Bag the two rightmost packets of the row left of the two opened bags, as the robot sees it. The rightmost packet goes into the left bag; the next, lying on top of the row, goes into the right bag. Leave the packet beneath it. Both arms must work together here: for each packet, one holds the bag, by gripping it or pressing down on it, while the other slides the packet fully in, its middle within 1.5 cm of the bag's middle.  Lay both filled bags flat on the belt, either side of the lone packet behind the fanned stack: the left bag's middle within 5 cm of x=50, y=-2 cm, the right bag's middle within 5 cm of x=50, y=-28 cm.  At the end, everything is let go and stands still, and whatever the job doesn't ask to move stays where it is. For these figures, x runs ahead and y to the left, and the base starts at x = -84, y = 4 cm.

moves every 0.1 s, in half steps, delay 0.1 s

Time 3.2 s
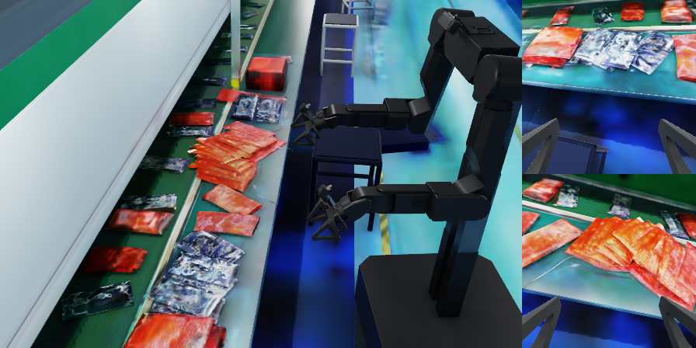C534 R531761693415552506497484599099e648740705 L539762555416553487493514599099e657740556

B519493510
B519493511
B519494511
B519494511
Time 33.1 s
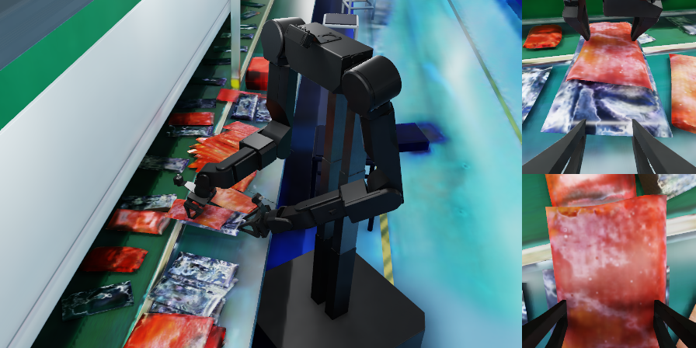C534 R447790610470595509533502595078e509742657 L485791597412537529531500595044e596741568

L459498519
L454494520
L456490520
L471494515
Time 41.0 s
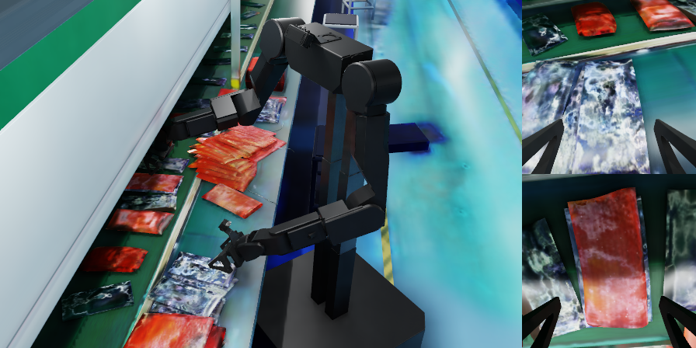C534 R404787674471595507523500597099e488726697 L468789555420555524532506594090e579738541

R571492467500508504500
R568488468500510504500
R570492465498510503500
R568492468498510503500
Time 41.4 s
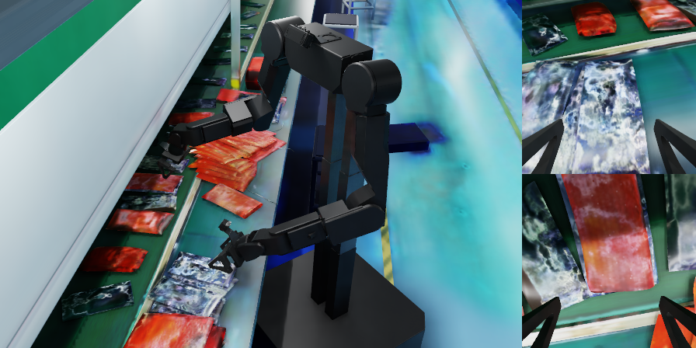C534 R419787669471595510532500595099e499731696 L468789555420555524532506594090e579738541

R572494466498510503500
R573494468499510502500
R575496465497510501500
R572494470498510503500
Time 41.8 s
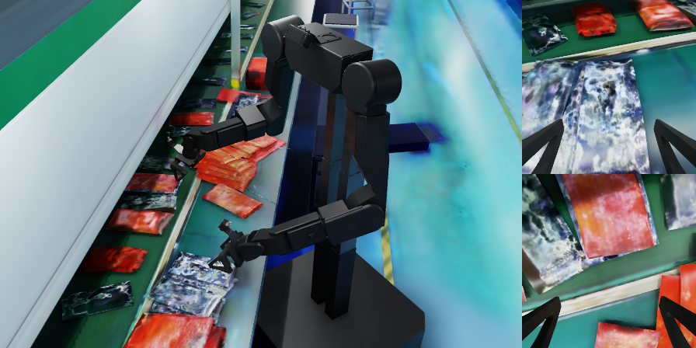C534 R432787664472595513542500591099e509735692 L468789555420555524532506594090e579738541

R574494469499510502500
R576494471499510502500
R573494468497510501500
R574494469497512501500
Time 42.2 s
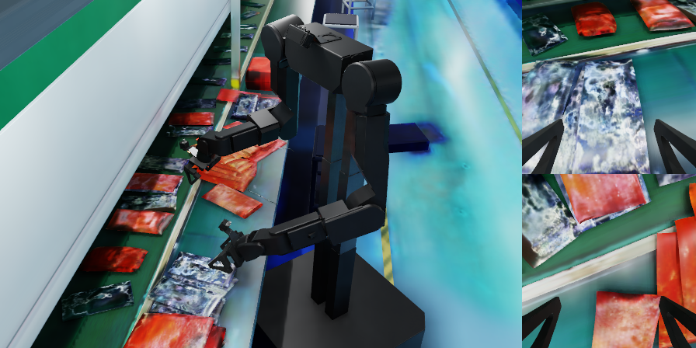C534 R448787658474595516552500586099e521738687 L468789555420555524532506594090e579738541

R572494470499512502500
R574494469499512502500
R576496471497510501500 L500508500
R574498474497510501500e579502458 L500514500
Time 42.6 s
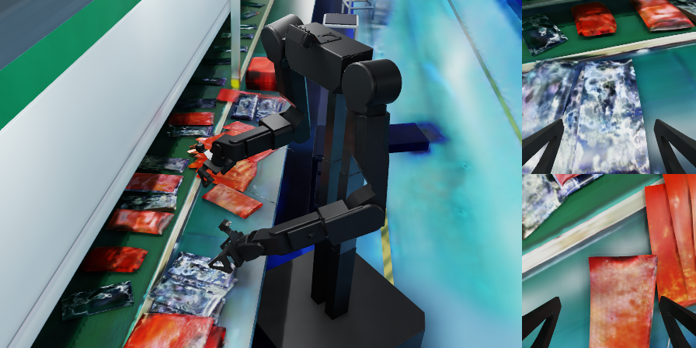C534 R461787653476595518559500581099e530740682 L468789555420555524532506594090e579738541

R553498484499508502500e564500463 L500518500
R540514486497508501500 L499522502
R523520501501508503500 L493522503
R521520504499506497500 L493516503
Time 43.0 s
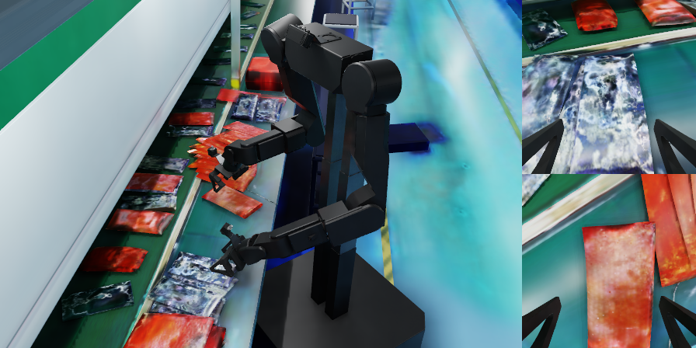C534 R469788648474595519563502578099e541740674 L469794553420555523531505595090e579738541

R519526503 L492514505
R512532508 L487510506
R512532510 L486512507
R513526506e502498508 L480504509
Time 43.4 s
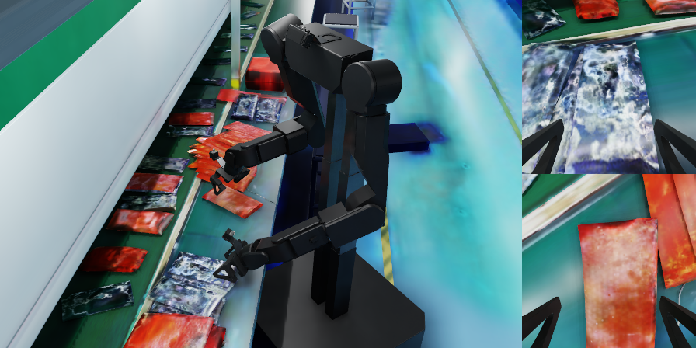C534 R470792648474595518563502578099e543740673 L471798553421556523531505595090e579738541

R511520505e497500512 L479498510
R505516508 L478498512
R503518509 L479500510
R503520509 L479500510
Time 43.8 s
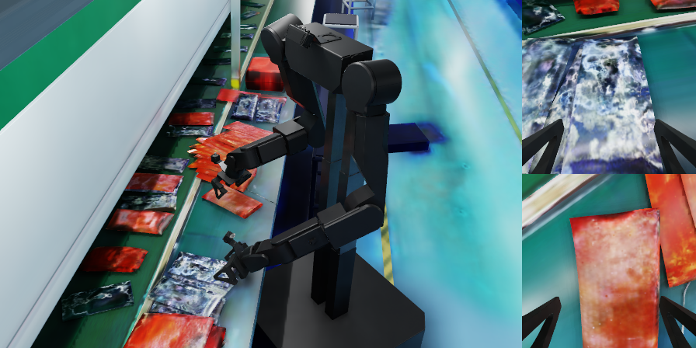C534 R472795647475595518564502577099e543740673 L471800553421557523531505595090e578738541

R506518506 L479498510
R505512510e494500513 L479496510
R507506507e496500514 L479492510
R501502510 L479490510
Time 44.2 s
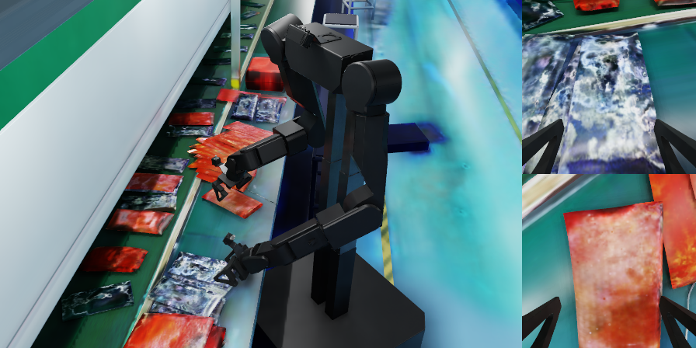C534 R472798647476596518564502576099e543740673 L471801553421557523531505595090e577738541

R499500509 L479488510
R500502507 L479488510
R498500506 L483490508
R500500504 L491496503
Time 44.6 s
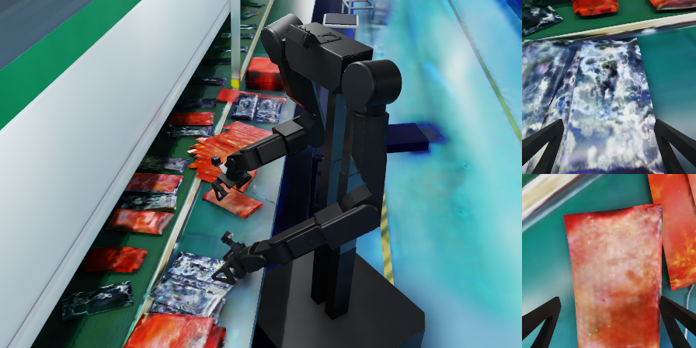C534 R472798648476595518564501577099e543740673 L469800554420556523531505595090e576738541

hold
hold
hold
R502508508500496500500 L500508500
R503514514500494500500 L503516499
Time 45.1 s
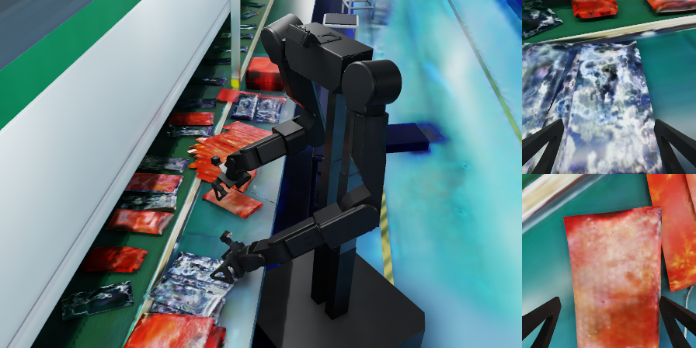C534 R471798648475595518563502578099e543740674 L468800554420555523532506595090e575738541

R510524518 L503522499
R513530513 L504522500
R509530508e495500511 L502518501
R509528504e492500512 L502514501
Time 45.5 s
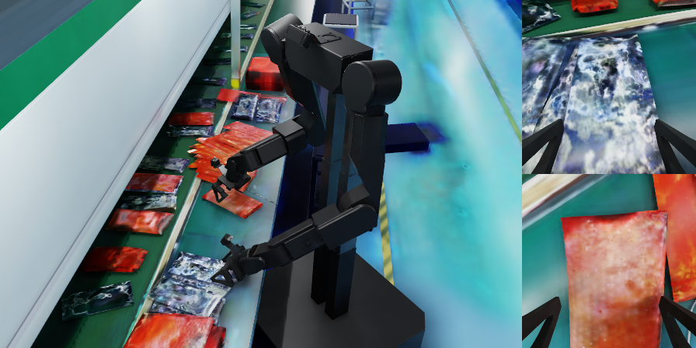C534 R472802649475595517562502579099e543739675 L469803554420555523532506595090e574738541

R500518507 L500510500
R503516499 L501508498
R504510498 L498504499
R505506496
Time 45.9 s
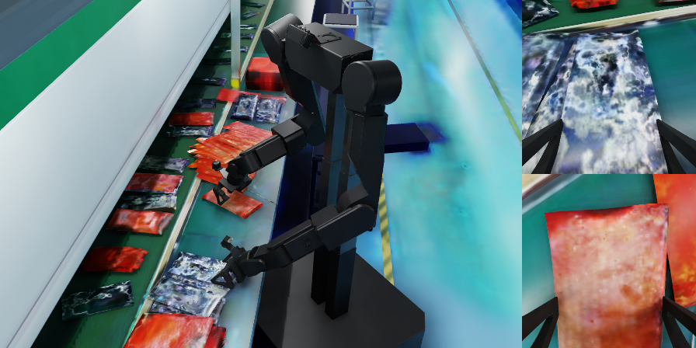C534 R472805651475595519562501579099e542739676 L469805554420556523532505595090e573738541

R503504495
R503504495
R505504496498500499460 L500502500500500500460
R502502497498498499460 L500500500499500502460
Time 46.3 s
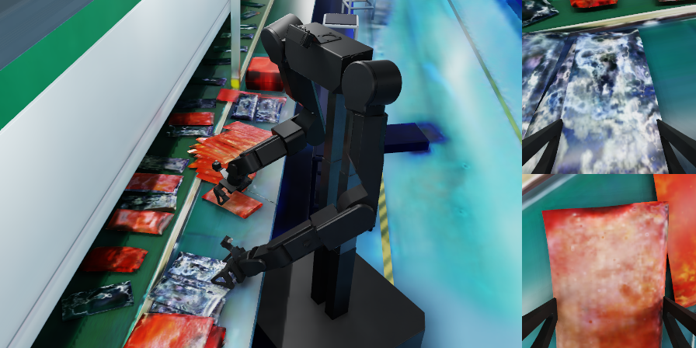C534 R472805651475595518561501579085e542739676 L469805554420556524532505595076e573738541

R501502498498500499460 L500500500500500500460
R500502500500500500460 L502502501500500500460
R501502498500500500460 L500500500500500500460
R500502500500500500460 L502502501500500500460
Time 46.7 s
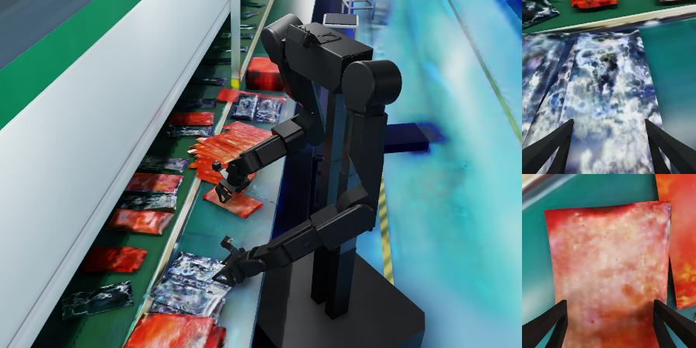C534 R472805651475595518561501579078e542739676 L469805554420555523532506595069e573738541

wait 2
R502484501 L504486500
R502468501 L504472500
R484444495e474498529 L512448500
R468426494500496507490e460500536 L528438504
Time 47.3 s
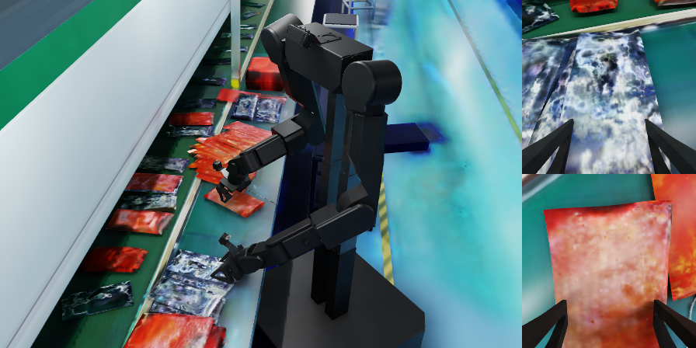C534 R474803650479596518563499578078e540739677 L468801555421556524532506594069e574738542

R436438485501490510490 L552452508
R424460470499492509490 L558462514
R412470462501492510490e436516470 L560472522
R418482469502494508490e446514463 L558476525
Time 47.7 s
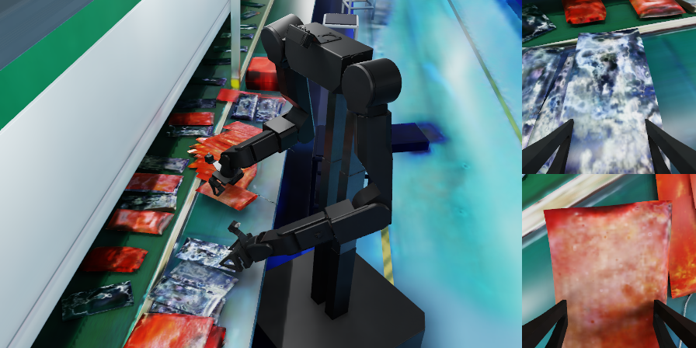C534 R465794647476596517559500581078e530740681 L476794560421556525533506594069e585738544

R436494473500498500490 L556478524
R433494471500496500490 L556482527499500502490
R440488485504496505490e464506472 L541488517
R440488485504496505490e466504468 L540492523
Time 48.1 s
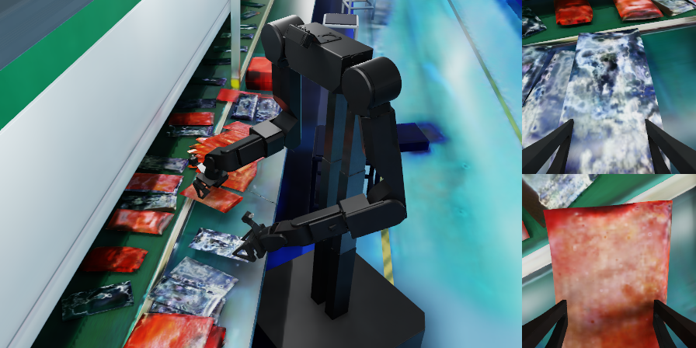C534 R452792641475596515556501583078e519742675 L485791567420555525533505594069e596738548

R443494478500500500490 L543492537
R444494473500498500490 L547496545
R445486479501496506490 L548498555
R460492491 L541494558
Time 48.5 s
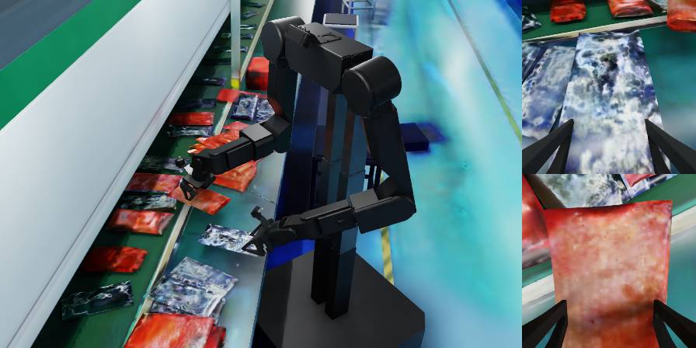C534 R442791636475596515554502584078e511742670 L492791573420556523532506595069e602737552

R472496499e485500486 L537492557
R479494499e494502487 L532492554
R487492501 L523490541
R495496497 L521492537502502501490
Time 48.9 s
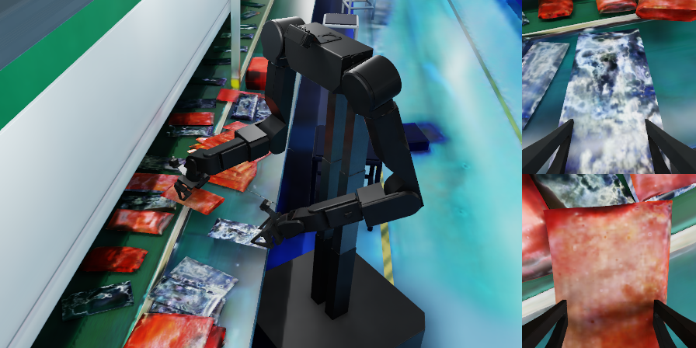C534 R438791636474595516553500585078e508742668 L499791582421556523532507594069e608736557

R496496495 L520494535
R497494498 L516494527
R495494497 L511494519
R495494497 L511494516
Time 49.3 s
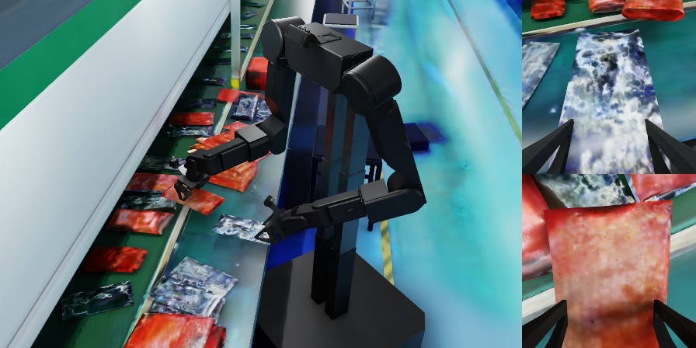C534 R438791636474595516553500585078e508742668 L502791587421557524533506594069e610736560

R495494497 L511492516
R497496498 L513492520
L514494523
L515494521
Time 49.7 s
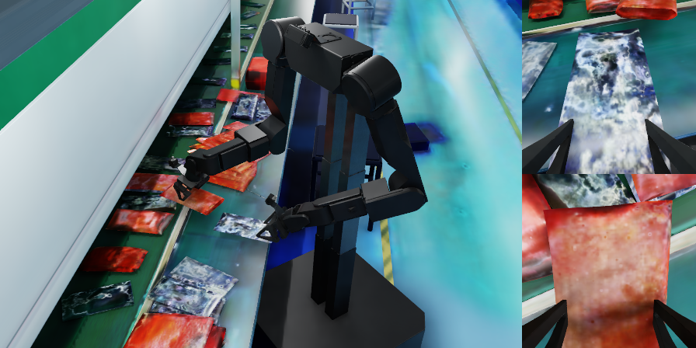C534 R437790635474595516553500585078e508742667 L503791588421556524533507594069e611736561

L511494516
L507494512
L503492507
L504494505
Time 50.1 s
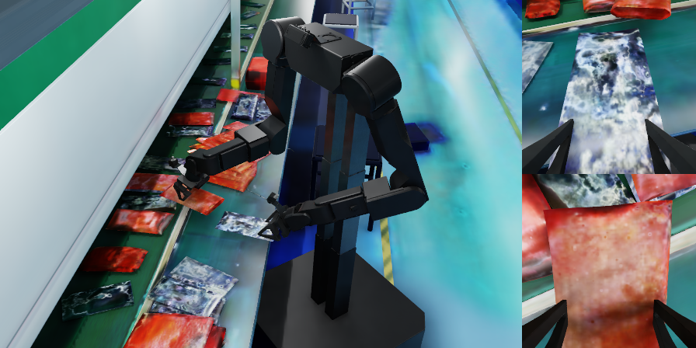C534 R437790635474595516553500585078e508742667 L504791590421556524533506594069e612735562

L504494505
L504496505
hold
hold
